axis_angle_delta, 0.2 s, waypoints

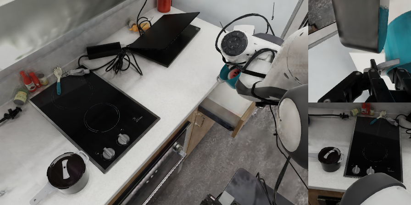R 399 -566 147, 3 -73 -69, 38 65 -67, 22. Camera 232 193 767, 39 -46 -80, -76 -65 0

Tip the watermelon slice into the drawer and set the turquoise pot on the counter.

position: 1.6 -4.5 -1.2; rotation: -0.40 0.89 0.22 24.0; gripper: 0.0
